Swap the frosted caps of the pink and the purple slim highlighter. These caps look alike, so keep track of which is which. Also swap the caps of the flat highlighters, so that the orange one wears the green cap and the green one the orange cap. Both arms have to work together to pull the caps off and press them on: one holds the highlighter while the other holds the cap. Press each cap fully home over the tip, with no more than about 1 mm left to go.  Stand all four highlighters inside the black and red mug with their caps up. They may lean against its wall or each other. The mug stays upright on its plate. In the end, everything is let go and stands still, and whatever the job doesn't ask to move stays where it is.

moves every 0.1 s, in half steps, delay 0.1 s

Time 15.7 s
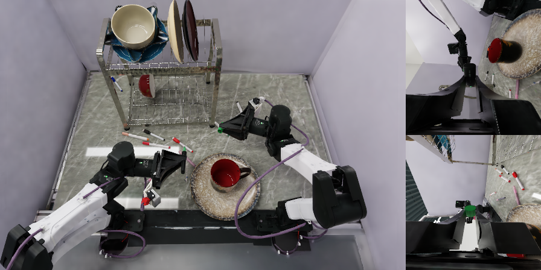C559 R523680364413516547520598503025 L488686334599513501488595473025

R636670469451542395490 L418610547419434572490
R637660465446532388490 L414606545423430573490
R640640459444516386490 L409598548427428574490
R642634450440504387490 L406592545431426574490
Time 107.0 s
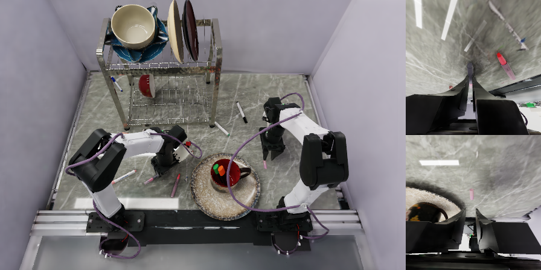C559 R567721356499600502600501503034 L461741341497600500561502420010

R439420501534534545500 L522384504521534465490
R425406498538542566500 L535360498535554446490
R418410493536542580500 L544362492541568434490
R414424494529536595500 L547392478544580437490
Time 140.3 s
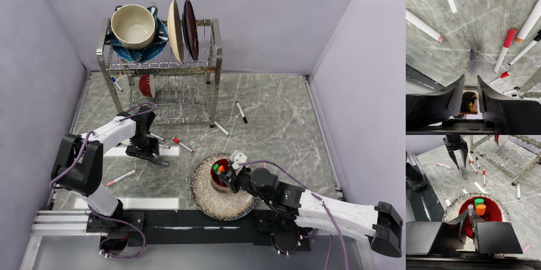C559 R518707332422527556558499582010 L453731359500600497521503598034

R500498500502500500511
R500500500500500500510
hold
hold
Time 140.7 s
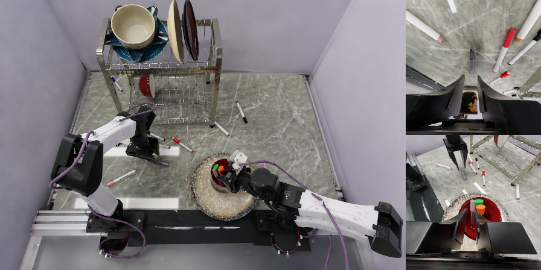C559 R518706332422527556558499581021 L454731359500600497521503598034

hold
R500482500
R500464500
R528430513494506491508
R553398530489514484508
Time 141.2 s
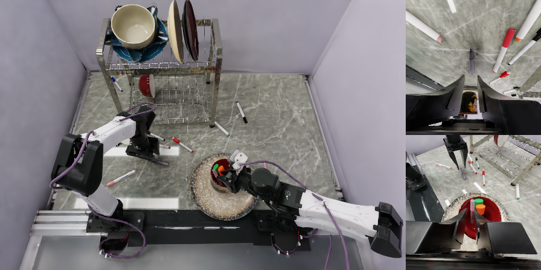C559 R518705332422528556558499581023 L454731359500600497521503598034

R596420553472530464507
R633478562456542445500
R645558550430548428500
R642602533411548424500
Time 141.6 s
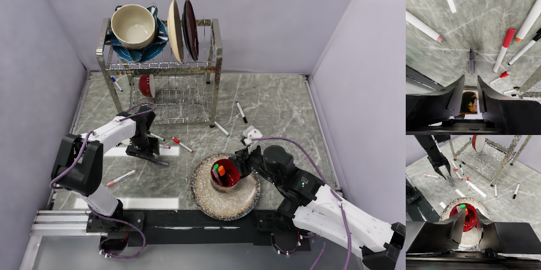C559 R534690345443543570577497564029 L454731359500600497521503598034

R629610518402550435500
R622596513402554449500
R615590514405558464500
R612586513406562472500
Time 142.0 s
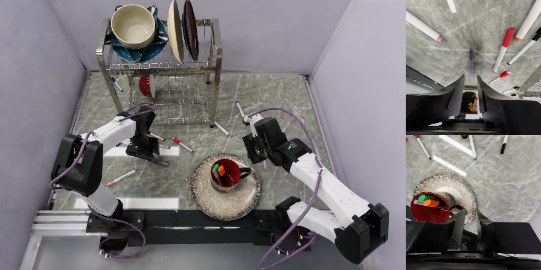C559 R552707353483586549591495541029 L454731359500600497521502598034

R601590513411564485500
R589596513416562492500
R557580501435548498500
R528560491455534504500
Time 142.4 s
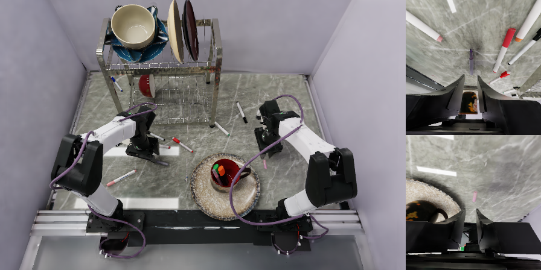C559 R568724358503599510599496511029 L454731359500600497521503598034

R505520487477520506500
R494494491489512506500
R493486495493510505500
R495486495493508505500
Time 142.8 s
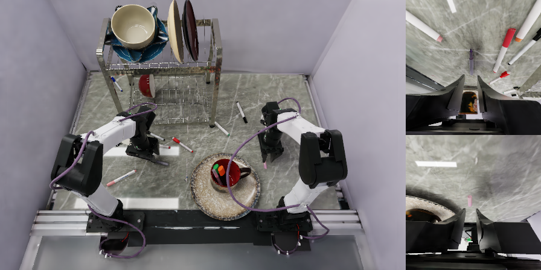C559 R568728357503600503600497506029 L454731359500600497521503598034

R497486495493508505500
R497486495493508505500
R497488493491506502500
R500492488491504502500
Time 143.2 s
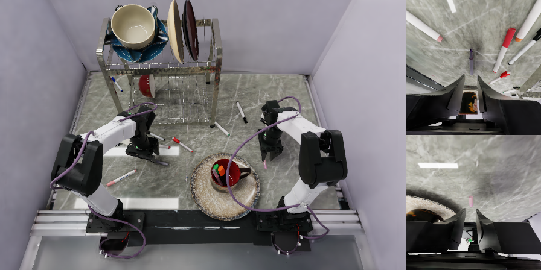C559 R568726358501600504600499504029 L454731359500600497521503598034

R501498486492502500500
R502500488
R501500494
hold
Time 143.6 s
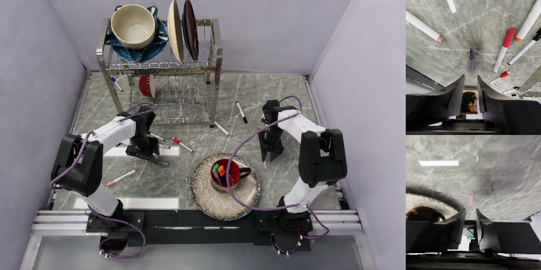C559 R568726356501600500600499503029 L454731359500600497521503598034

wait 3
R500520500 L504512499
R500536498500496500500 L506524499
R499546496 L508532500
R500544492 L508526501
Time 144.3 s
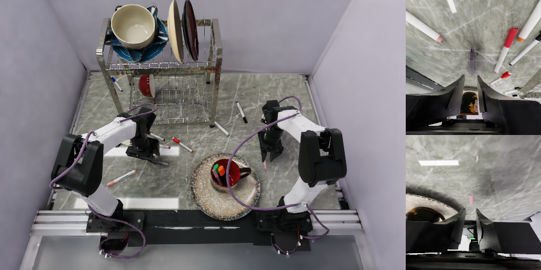C559 R568728356501600500600499503029 L454732358500600497522503598034

R500536492 L505528505
R501528496 L503532505
R499528496 L502536502
R500528492 L502538502
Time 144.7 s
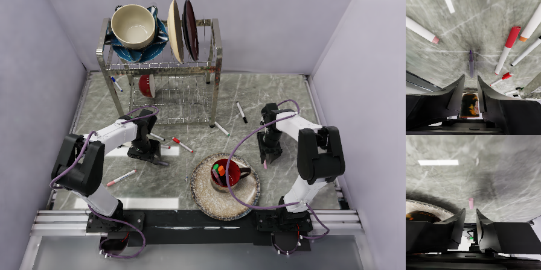C559 R568731356501600500600499503029 L455735358500600499522501598034

R500528492 L502534502
R500526492 L501532504
R500526492 L502530502
R500526490 L502528502
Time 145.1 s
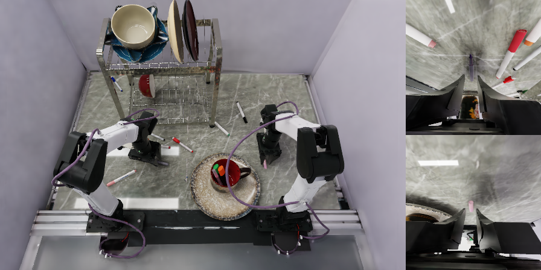C559 R568733356501600500600499503029 L455738358500600499522501598034

R500522490 L502524502
R500518490 L500520500
R500514492 L500516500
R500514490 L500516498494498501500
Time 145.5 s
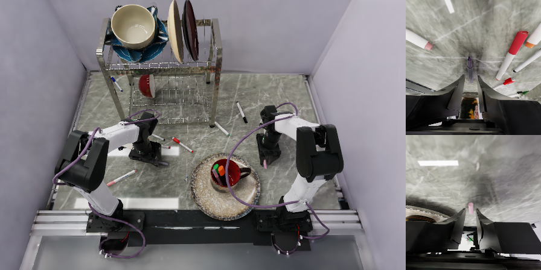C559 R568735356501600500600499503029 L455739359500600499522500598034

R500512490 L500514498494498501500
R501508494 L500514498494498501500
L500512500
L502504502
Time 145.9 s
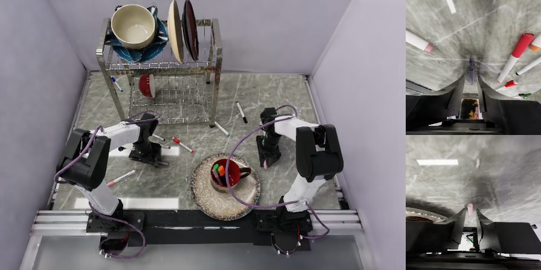C559 R568736355501600499600499504029 L454741358499600497522503597034

L503500505
L503500505
R500502502 L501500504
R500504502 L501502504
R500504502502500500470 L501502504500498498466
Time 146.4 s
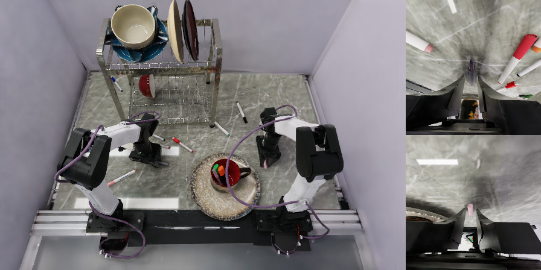C559 R568736355501600499600499504029 L455741358500600497522503598034

R500504502502500500470 L501502504500498498466
R500504500502500500480 L500502500500498500478
R498500500500500500490 L497502495498500502490
R498498500500500500490 L497502495498500502490
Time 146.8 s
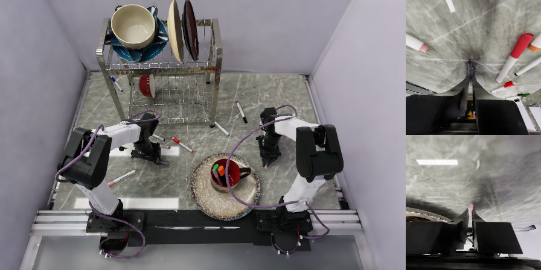C559 R568736355501600500600499505010 L455741359501600498521502598010

R500500500500500500490 L497502495498500502490
R500484500 L497482495
R500468500 L497464493
R490426500510508510490 L509418483513506484490
R479382504521516520490 L523374476529512467490
R453344509538530544490 L544350460549522444490
R434328514547540562490 L558350444560534430490
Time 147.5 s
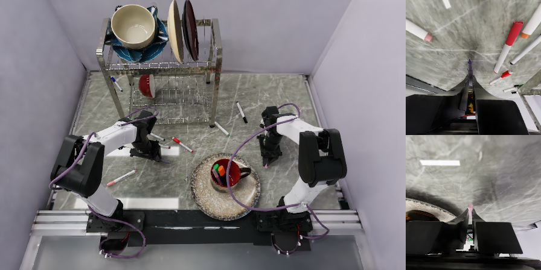C559 R566726355494600507600506502010 L459727359512599510522487597010

R417342507544542580490 L568384431561546424490
R404360500537538593490 L577404439562554420490
R393378496525526603490 L583408451568562419490
R389386495520516612490 L585400457575566417490
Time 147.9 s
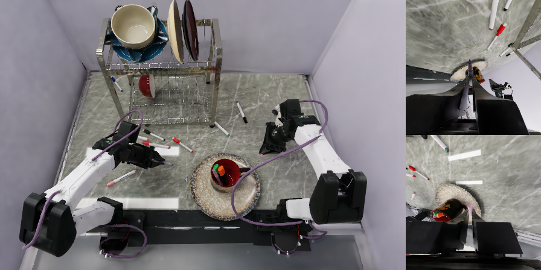C559 R556706355463586534590543489010 L468712347549583528529455584010

R380384502514502617490 L585388459583572418490
R373378506514490619490 L585380457589574419490
R356380505508474618490 L588372454593576420490
R349380504507460615490 L592368444596578423490
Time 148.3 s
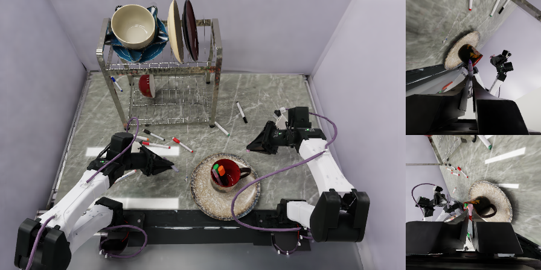C559 R541696356428556540557581488010 L480700340582550529526423558010

R334390497505444605490 L610366444597578427490
R330400494502436594490 L623366450595574428490
R331408488505436578490 L610390470578552444490
R325414479508434567490 L593410483562534455490
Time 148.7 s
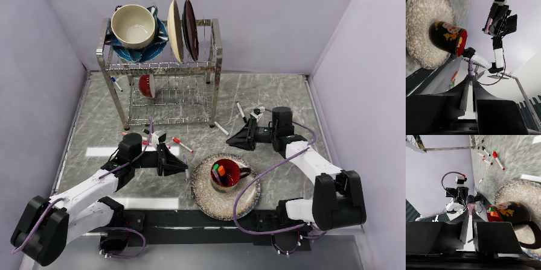C559 R521690357406524522523597491010 L496690332598521508518405526010

R347424471510446553490 L558416493550518463490
R372432468511460539490 L526418505542504469490
R423428479517478530490 L506430509533498476490
R469418500522494523490 L503448505526498482490
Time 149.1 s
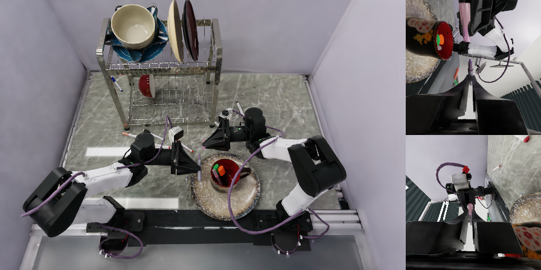C559 R500690351400510498510599489010 L503684330599510501510401513010

R493428517521502518490 L503456505521498486490
R495442515518502514490 L501458504521498488490
R495450513514502511490 L502462502518498489490
R495454513514502511490 L500470500514498490490
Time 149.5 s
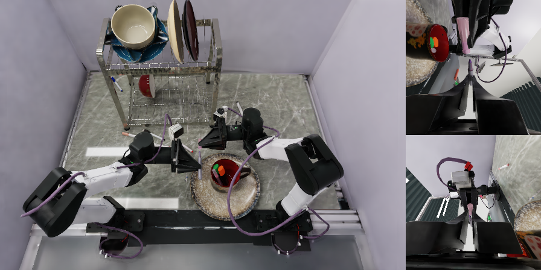C559 R500686352400505498505600493010 L503681331600506502506401508010

R498460510513502509490 L500484500509498494490
R499472506509502506490
R502484502 L500504500
R502494500 L500508498
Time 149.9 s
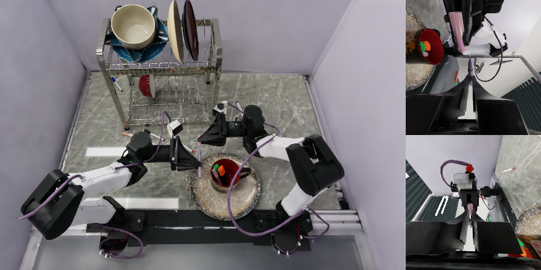C559 R499681353400501498501600499010 L503677331600502503502400503010

L500508498
L500508498
L500508500
L498508500
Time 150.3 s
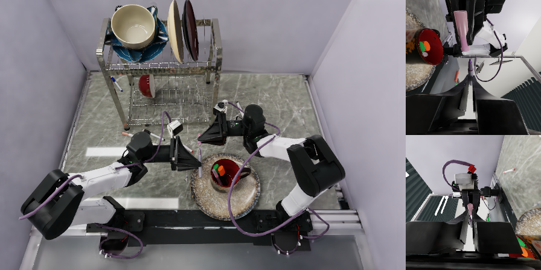C559 R499681353400501499501600499010 L503678331600502503502400503010

L498508500
L498508500
L498508500
L500508500
L500508500
L500508500
L500508500
L500508500
L500506500
L500504500
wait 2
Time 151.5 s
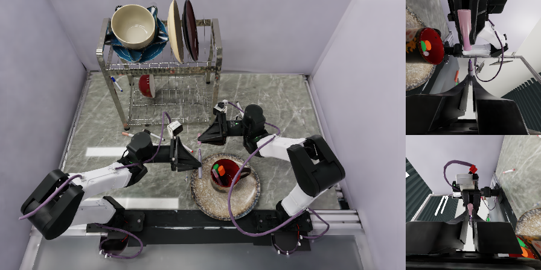C559 R499681353400501499501600499010 L503678331600503503503400504010

hold
R501502494
R500500488
R501498484
R500500480
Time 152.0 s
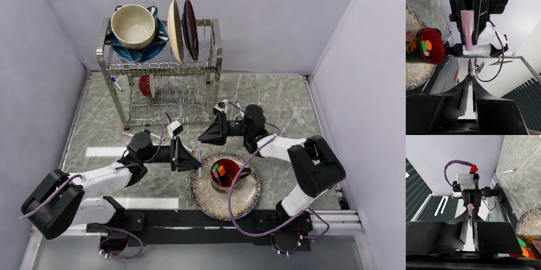C559 R500680353400501499501600500010 L503678331600503503503400504010

R500504478
R500508480
R499510482
R497510485
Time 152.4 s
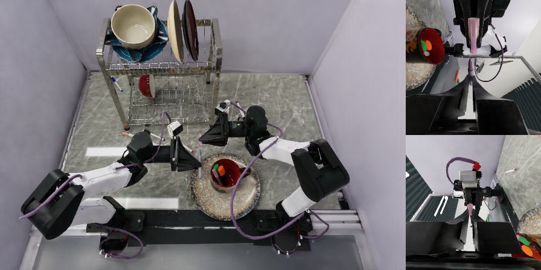C559 R500679351400501501501600500010 L503678331600503503503400504010

R496510487
R494512489
R494512489
R494510487
R496510489
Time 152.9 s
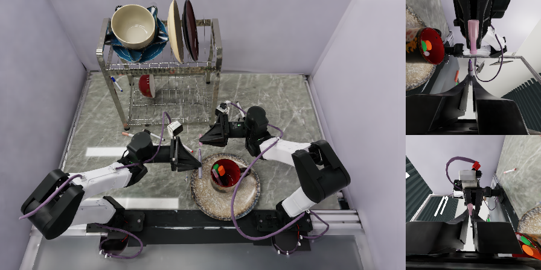C559 R500679351400501500501600499010 L503678331600503503503400504010

R497506493
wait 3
R501502496500498500490
R501504494500496500490
R503504486500492500490
R504502480500488500490
R506502477500484500490
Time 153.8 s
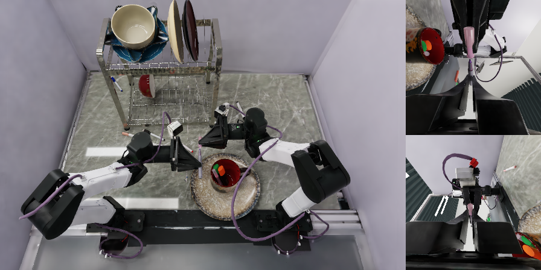C559 R500680349400502499502600498010 L503678331600503503503400504010

R507500475500482500490
R506500479500484500490
R505500483500488500490
R500500478500498500490 L500500510
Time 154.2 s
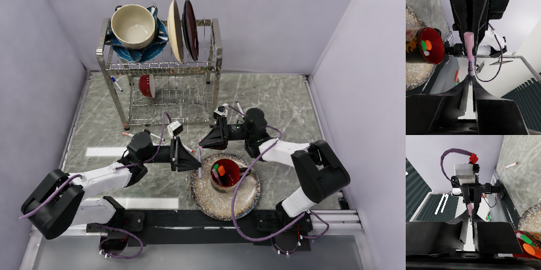C559 R500680348400502496502600498010 L503678330600503502503400504010

R497500471500508500490 L499500518
R501500453500500500490 L497498536500490500490
R503492443502486502490 L496492552502480498490
R505486464506486503490 L497486548504480499490
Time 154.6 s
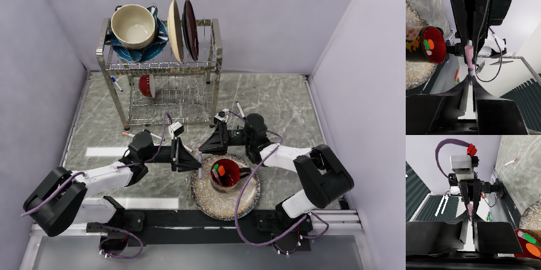C559 R500682343400503499503600497010 L503680331600504501504400506010

R507488454504476503490 L496486562504474499490
R509490443504470503490 L494486572504468499490
R510490435502466502490 L495486580504464499490
R510490435502466502490 L495486580504464499490
R511490429502462502490 L494486586504460499490
R513490423502460502490 L493484592504456499490
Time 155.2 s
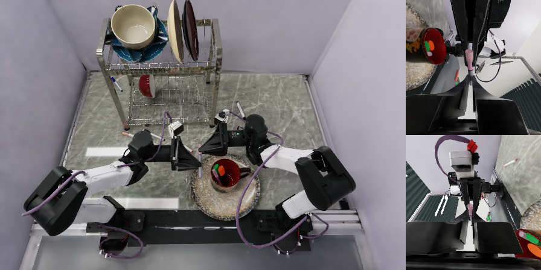C559 R500682343400503498503600497010 L503680332600504502504400506010

R513490419502458502490 L493484592504456499490
R514490413502454502490 L494484599504452499490
R516490407502452502490 L492484604504450499490
R516490403502450502490 L491484610504446499490
R516492403502450502490 L492484608504448499490
R516492403502448502490 L492484608504448499490
R516492403502448502490 L492484608504448499490
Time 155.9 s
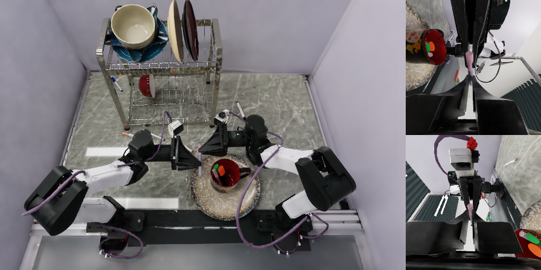C559 R500682343400503499503600497010 L503680332600505502504400506010

R516490403502448502490 L492484608504448499490
R516490403502448502490 L492484608505448497490
R516490403502448502490 L492484608505448497490
R516490403502448502490 L492482608505448497490
R516490405502448502490 L492482608504446499490
R516490403504448503490 L492482608504446499490
R511488431504462503490 L493484580504460499490
R508488459504476503490 L496484552504474499490
R503486486504490503490 L497486524502488498490
R500486512504504503490 L500488498502502498490
R500486512 L500488500502502498524
R498486510 L500488502502500498524
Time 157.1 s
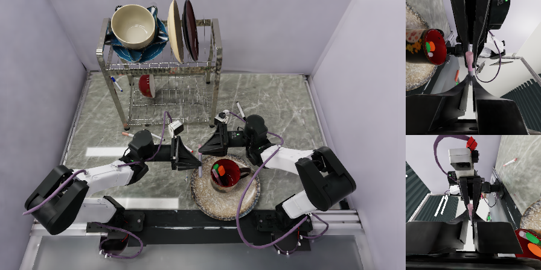C559 R500682343400503499503600497010 L503680332600504502504400506011

R499486508 L500488502502500498522
R499486508 L500486502
R499486508 L500486502
R500484508 L500486502
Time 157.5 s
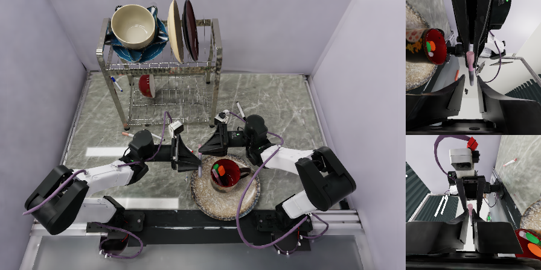C559 R500682343400503499503600497010 L504680332600505501505400506033

R499486508 L500486502
R517484507 L477484502505500497500
R535484507 L455484502505500497500
R546480505531512500490 L413488500
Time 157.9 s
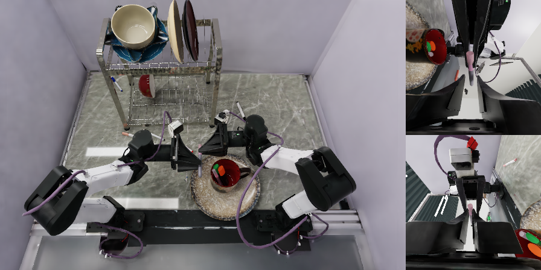C559 R501681344400503500503600498010 L501679333600504503504400505033

R551482500556522494490 L382500488
R543492490579528482490 L384516478495508503500
R536510493591536470490 L404522470491514504500
R530534504591540458490 L447524466489518504500
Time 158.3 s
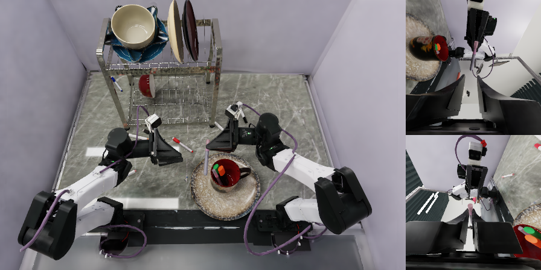C559 R507672342401500512503594533010 L484675336599501510501400499033

R526548513591542448490 L475528469487518504500
R522552514589538438490 L491526474487514502500
R523542517591536430490 L495522481489510502500
R528530522594532424490 L497522485489506502500
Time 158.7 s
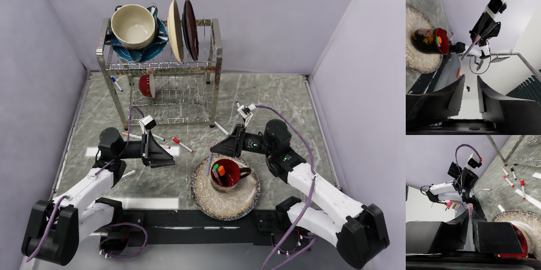C559 R510674341406510531529568568010 L481676333600502504502400500033

R536528523595530420490 L498518489491504502500
R553534520584526420490 L497516493491502502500
R570536517576524423490 L499510496494502501500
R579534515552520441490 L500506498
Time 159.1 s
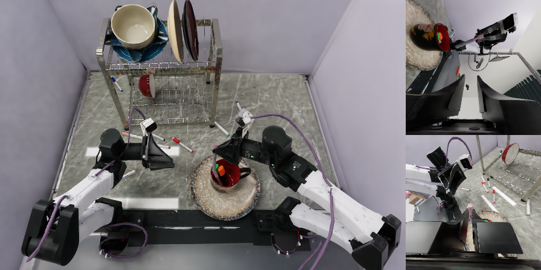C559 R514675340415522547551521583010 L481678332600503502503400504033

R577528511532514459490 L500504500
R553522510515508476490
R529518508507504485490
R509524508502500488490
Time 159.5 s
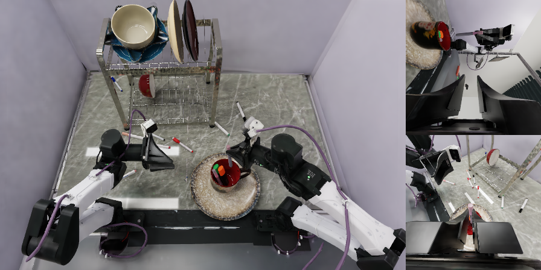C559 R524675340421525556558502582010 L481679332600503502503400505033

R501530504500498490490
R501546506499498494490
R499564504499498494490
R499600504499498494490
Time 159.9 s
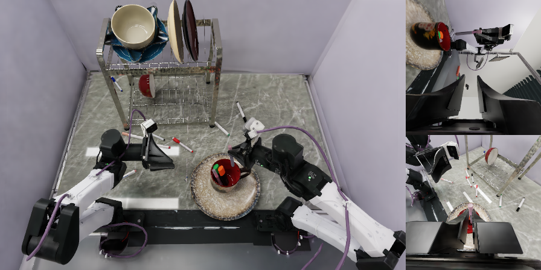C559 R525679340421527555558501582010 L481678332600503502503400504033

R497616506
R495618507
R493610507506498503490
R492576511509500506490
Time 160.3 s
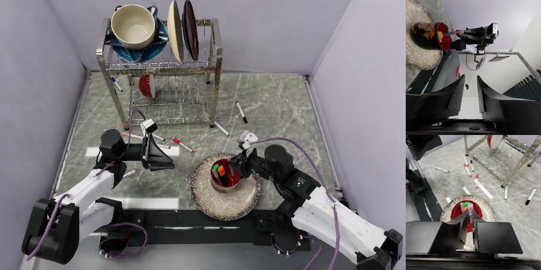C559 R526699339423533554558502582010 L481678332600503502503400504033

R491552513511500508490
R491522513511500508490
R492514511509500508490
R495510507505500505490
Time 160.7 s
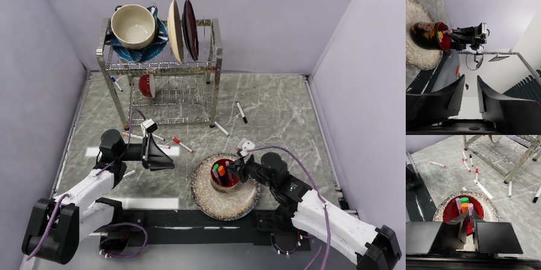C559 R525705340422530555558501582010 L481678332600503502503400504033

R495512505
R497514504
R499516504
R500518502
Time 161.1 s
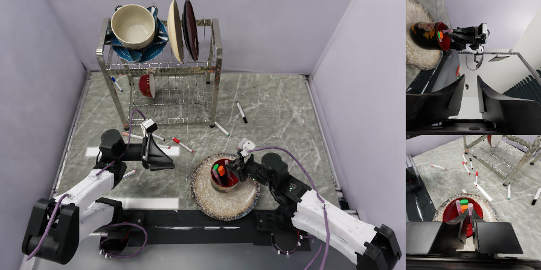C559 R525705341421527555558500582010 L481678332600503502503400504033

R500518502
R500516500
R500508502
hold
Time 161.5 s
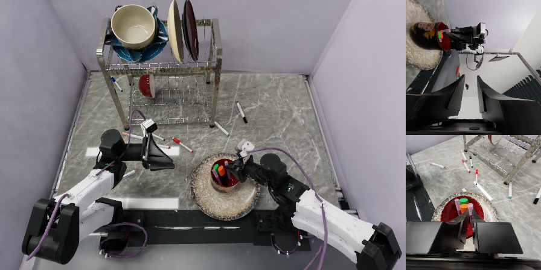C559 R525707341422529555558501582010 L481678332600503502503400504033

hold
hold
hold
hold
